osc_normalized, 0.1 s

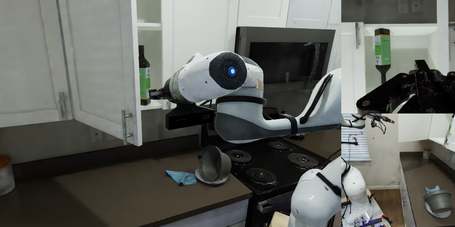R 457 241 637, 83 -45 -33, 48 88 0, 2. Camera 26 777 794, 56 -77 -30, -81 -59 0

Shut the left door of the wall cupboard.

[0.027, 0.064, -0.002, -0.005, -0.011, 0.015, 1.00]
